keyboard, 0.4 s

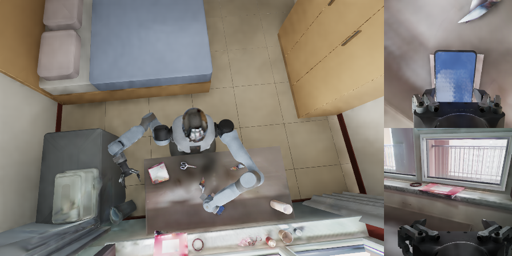R -415 1364 -85, 43 26 -87, -90 -2 -44, 103. L 178 1581 -247, 20 97 -17, 64 0 77, 75. Camera 1634, 0 97 24, 100 0 0

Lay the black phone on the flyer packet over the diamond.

L> d2 f21 w1 x15
